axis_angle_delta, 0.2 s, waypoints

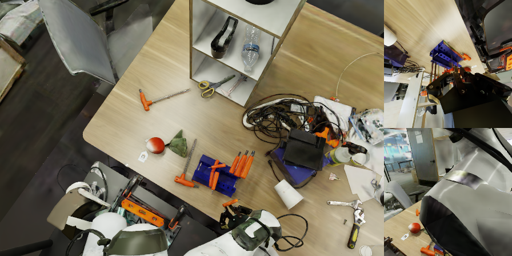R 324 -239 191, 31 54 -78, -81 58 7, 10. Camera 251 -115 1345, 22 13 -97, 54 -84 1

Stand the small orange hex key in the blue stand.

position: 5.8 2.8 -1.2; rotation: 0.42 -0.87 0.25 5.3; gripper: 0.0
